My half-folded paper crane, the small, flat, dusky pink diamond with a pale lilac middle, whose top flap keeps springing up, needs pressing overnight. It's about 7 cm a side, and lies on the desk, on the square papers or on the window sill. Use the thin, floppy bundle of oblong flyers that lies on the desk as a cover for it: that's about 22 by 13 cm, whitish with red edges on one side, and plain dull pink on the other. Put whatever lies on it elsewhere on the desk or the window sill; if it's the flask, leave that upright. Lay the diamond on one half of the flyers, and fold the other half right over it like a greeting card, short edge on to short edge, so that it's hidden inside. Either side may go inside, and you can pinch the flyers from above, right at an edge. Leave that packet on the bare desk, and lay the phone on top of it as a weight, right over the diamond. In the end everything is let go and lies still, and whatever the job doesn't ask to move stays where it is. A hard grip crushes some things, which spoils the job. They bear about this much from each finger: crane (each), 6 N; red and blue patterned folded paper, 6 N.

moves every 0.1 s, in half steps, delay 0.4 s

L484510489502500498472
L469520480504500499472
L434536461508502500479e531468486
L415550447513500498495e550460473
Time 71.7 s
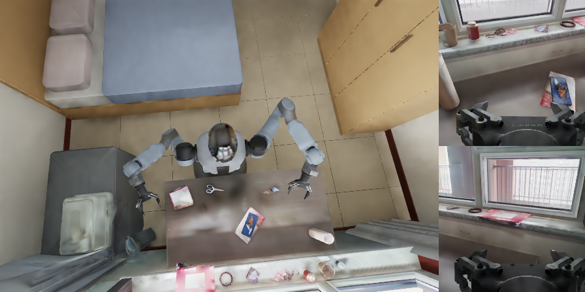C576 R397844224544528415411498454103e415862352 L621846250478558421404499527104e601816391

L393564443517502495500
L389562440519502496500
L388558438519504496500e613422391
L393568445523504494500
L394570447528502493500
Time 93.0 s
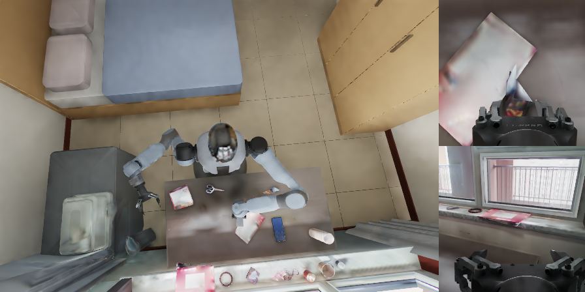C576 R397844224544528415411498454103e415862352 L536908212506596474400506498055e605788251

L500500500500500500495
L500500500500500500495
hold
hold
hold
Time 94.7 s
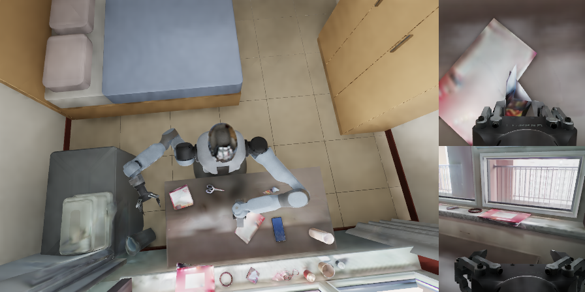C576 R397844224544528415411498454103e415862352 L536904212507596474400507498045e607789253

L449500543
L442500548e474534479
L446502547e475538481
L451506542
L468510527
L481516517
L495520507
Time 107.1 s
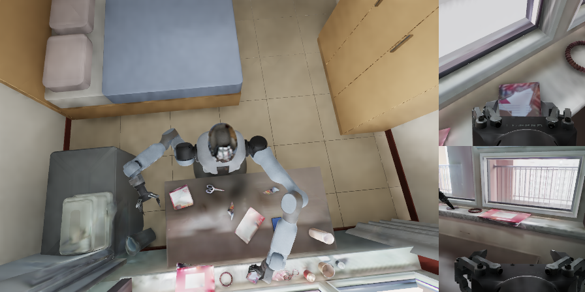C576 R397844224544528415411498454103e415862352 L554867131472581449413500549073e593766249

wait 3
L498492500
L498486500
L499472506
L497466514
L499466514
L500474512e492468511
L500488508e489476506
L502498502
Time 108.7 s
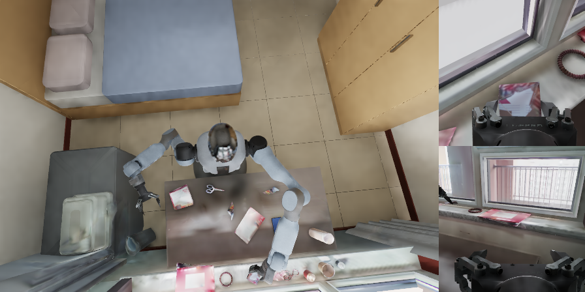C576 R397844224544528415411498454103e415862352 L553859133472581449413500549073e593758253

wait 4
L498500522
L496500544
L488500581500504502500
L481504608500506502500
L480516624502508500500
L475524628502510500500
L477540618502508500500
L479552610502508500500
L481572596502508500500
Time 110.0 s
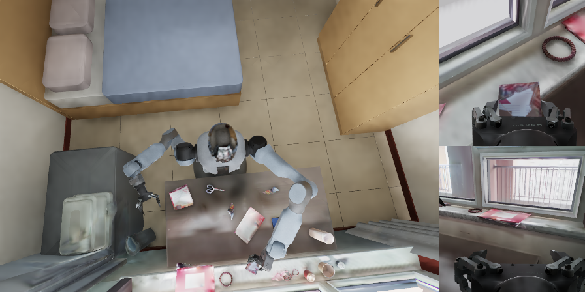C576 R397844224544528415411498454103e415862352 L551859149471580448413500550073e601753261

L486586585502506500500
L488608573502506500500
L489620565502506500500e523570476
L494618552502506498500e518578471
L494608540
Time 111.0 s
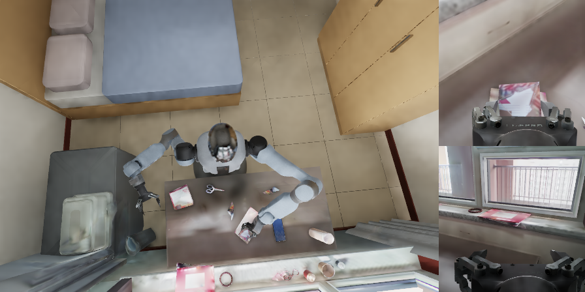C576 R397844224544528415411498454103e415862352 L545899187465581452419500559073e612768263

L501502496e506508503
L501498494e507506505
L503498496
L503498496
L503498496
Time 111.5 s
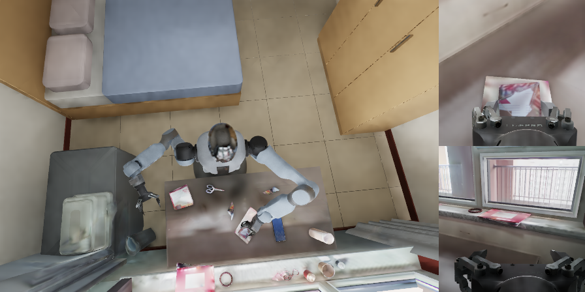C576 R397844224544528415411498454103e415862352 L545908188465581453419500559073e611774259

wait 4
L500500500500500500515
L500500500500500500515
L500500500500500500511
hold
hold
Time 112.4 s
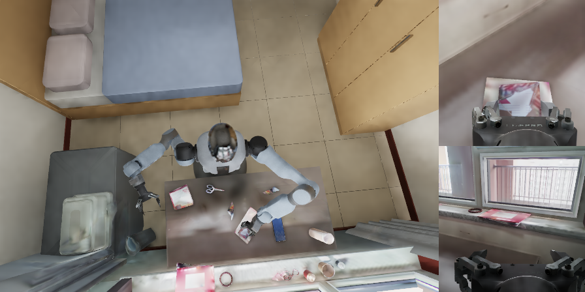C576 R397844224544528415411498454103e415862352 L545908188466581452419500559074e612775260

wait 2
L508484510
L515468519
L519456530500506498500
L519452540503512496500
L523460541503522493460
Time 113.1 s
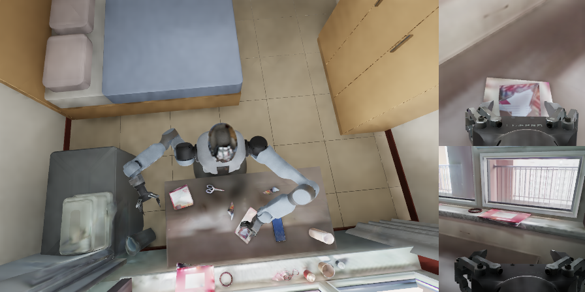C576 R397844224544528415411498454103e415862352 L545907188466581452419501559086e612774261

L521470539502530488460
L524482535503536482460
L524488535504542480472e495468515
L524492533502546478484e490472508
L527494530502546478493
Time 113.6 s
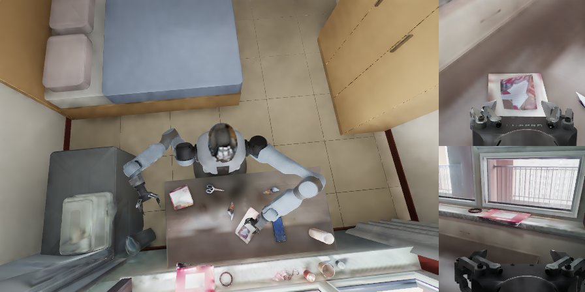C576 R397844224544528415411498454103e415862352 L551898195464583457427504568067e616765269

L525496531504548478500
L525496529504548478500
L527496532505550476500
L525496531505550476500
L525496531502548478500e473476493
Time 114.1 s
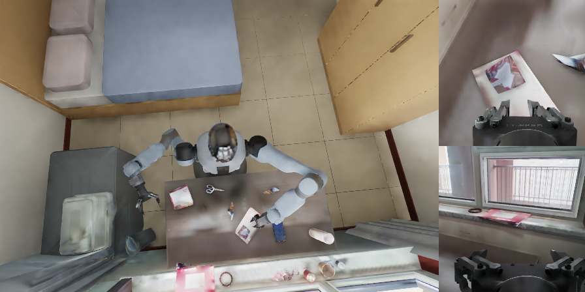C576 R397844224544528415411498454103e415862352 L556895205466591474462512592031e613756271

L526496534504548478500e475480493
L521498537506548479500
L520500532504548478500
L522504535504546478500
L522506535504544478500
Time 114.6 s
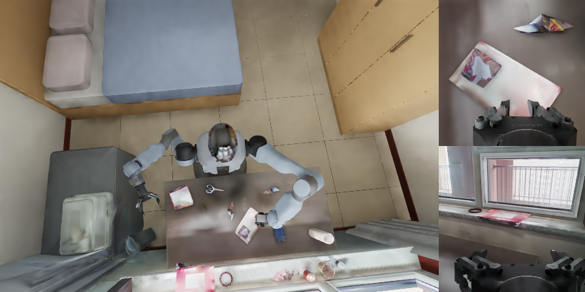C576 R397844224544528415411498454103e415862352 L563895213478597490508512599031e604748268

L516514532505538483500e474496485
L515522529505532487500e483504482
L506526522503518493500
L501526515503508496500
L501516506
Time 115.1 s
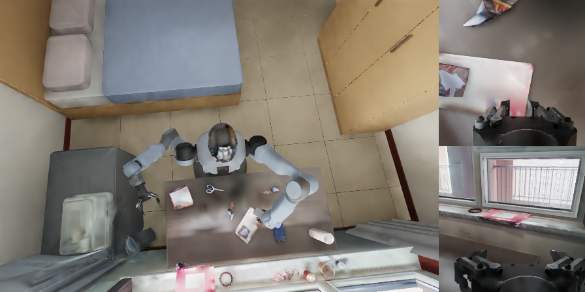C576 R397844224544528415411498454103e415862352 L569895220495600498549504587031e595744264

L501506504
hold
hold
hold
L502522502
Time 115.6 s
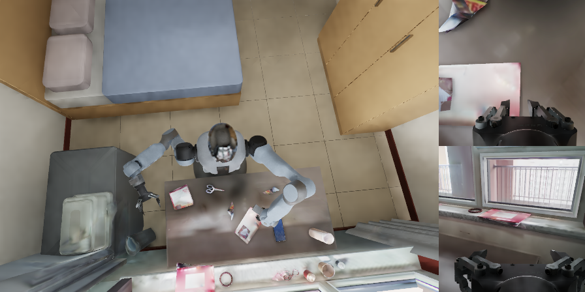C576 R397844224544528415411498454103e415862352 L570900223500600500559500580031e593746261

L502542502
L501544504
L500532500
L498516498500500500469
L498506500500500500469
L498500500500500500480
L498500500500500500493
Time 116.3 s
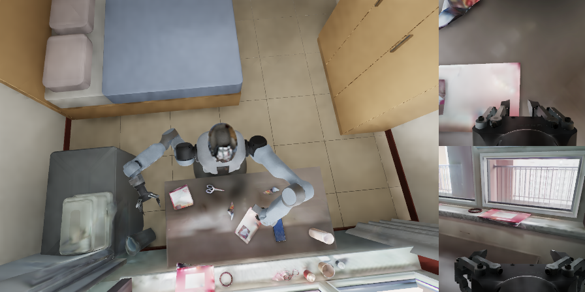C576 R397844224544528415411498454103e415862352 L570906223500600500559500580031e593750257

L498500500500500500493
L500500502500500500493
L500500502
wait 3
L498480498
L497458495
L489432484
L481420474
L471422458e497466528
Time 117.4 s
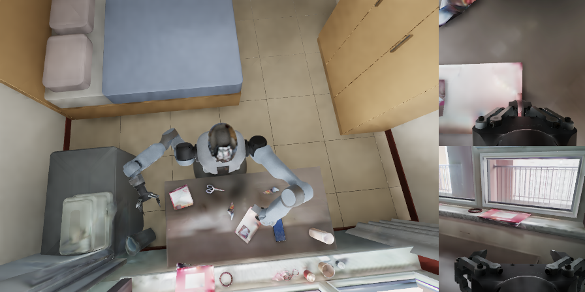C576 R397844224544528415411498454103e415862352 L570907223500600500559500581008e592750257

L467428449e495478517
L457442437
L453452428
L450470421
L450482421e482530464
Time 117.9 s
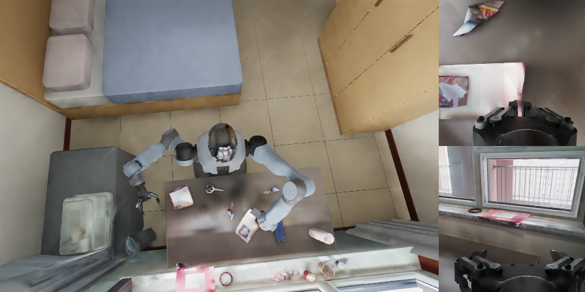C576 R397844224544528415411498454103e415862352 L566891218500600501559499581008e590742262

L450500421e488548457
L448512419
L451530425
L453540428e477572449
L464552442e493580454
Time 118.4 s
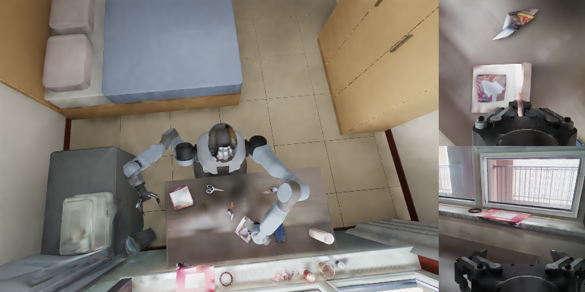C576 R397844224544528415411498454103e415862352 L553883201500600500560499580008e584744257

L469558451
L478556465
L483552472
L492542480e511558484
L496534487e522554490
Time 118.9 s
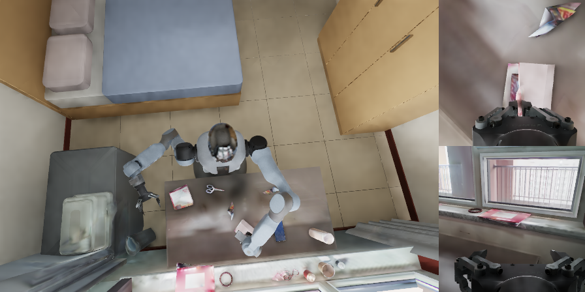C576 R397844224544528415411498454103e415862352 L542892185500600500559500580008e579760246

L499518496
L500506498
hold
L503498496
hold
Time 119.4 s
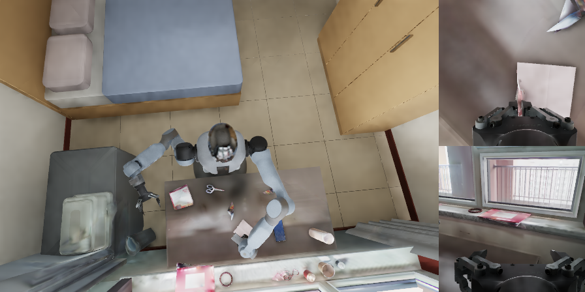C576 R397844224544528415411498454103e415862352 L538903180500600500560500580008e578772240

hold
hold
hold
L500500500500500500523
L500500500500500500523
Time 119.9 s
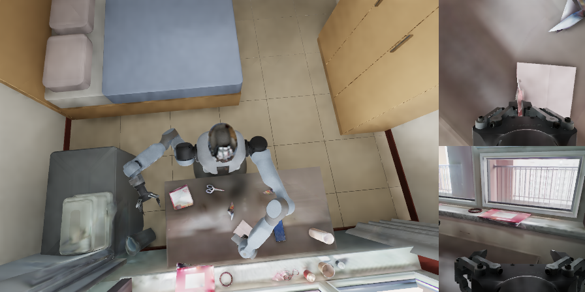C576 R397844224544528415411498454103e415862352 L538903180500600500559500580008e578773240

L500500502500500500519
L500500502500500500506
hold
hold
hold
L502478500
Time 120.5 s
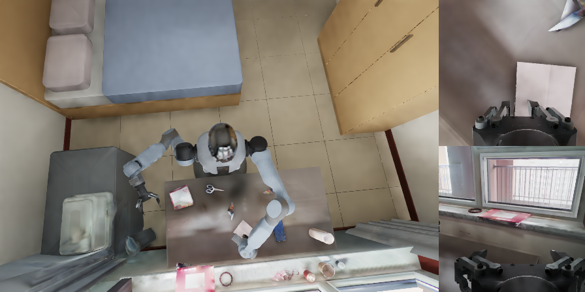C576 R397844224544528415411498454103e415862352 L538903180500600500559500581029e578773240

L504456501
L527448505496510499540
L550454514494518497540e559470532
L592478530493528495540e583476545
L608496541491536496537
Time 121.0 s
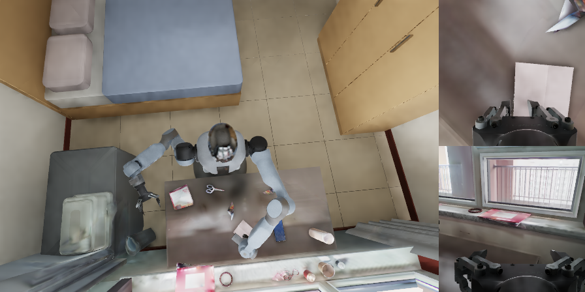C576 R397844224544528415411498454103e415862352 L539901180500600500559500580030e580772241

L623506548491540494525
L623506550491542492514
L623506548491540492500
L623506548491540494500
L623506546489540494500e590506591
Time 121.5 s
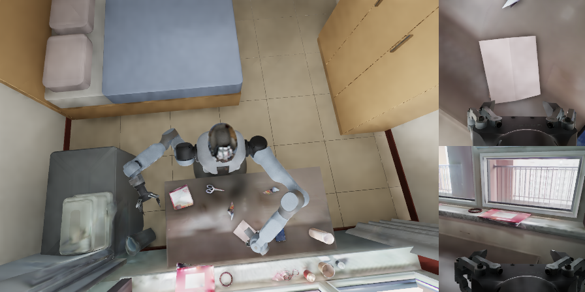C576 R397844224544528415411498454103e415862352 L560894184503600491576503564087e596764252

L623506546489538494500e587514598
L599520537493532497500
L581530524494524497500
L545532509496512497500
L522532502
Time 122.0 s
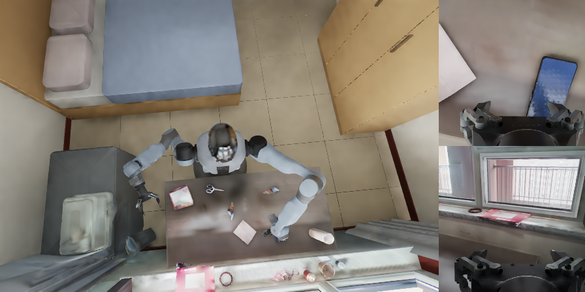C576 R397844224544528415411498454103e415862352 L593895194506598479595501531096e615761270

L500518498
L500506498
hold
hold
hold
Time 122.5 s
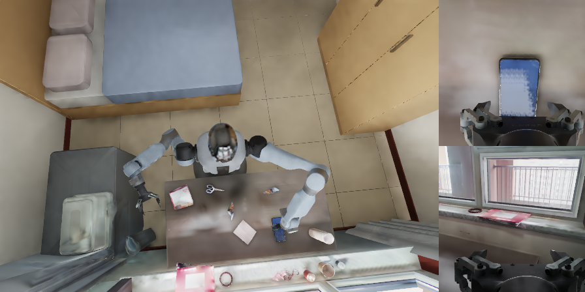C576 R397844224544528415411498454103e415862352 L607901198504597474599500517096e624766279

L502516492
L503530486
L504534489
L504530491
L503524494
L502520498
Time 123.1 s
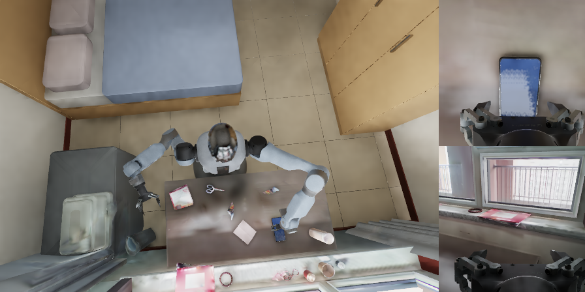C576 R397844224544528415411498454103e415862352 L607904197504596474599500517096e623767277

L500510498
L500504500
hold
hold
hold
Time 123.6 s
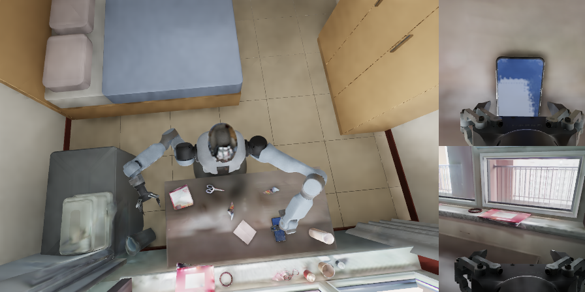C576 R397844224544528415411498454103e415862352 L607910196505597474599500517096e622770273

L500500500500500500464
L500500500500500500464
L500500500500500500473
L500500500500500500486
L500500500500500500486
L500500500500500500486
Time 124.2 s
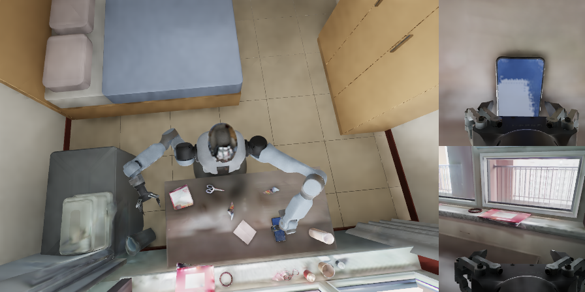C576 R397844224544528415411498454103e415862352 L607910196505597474599500517081e622770273

L500486500
L500472500
L500452498
L500442498
L499450496
L498464498
L500484500
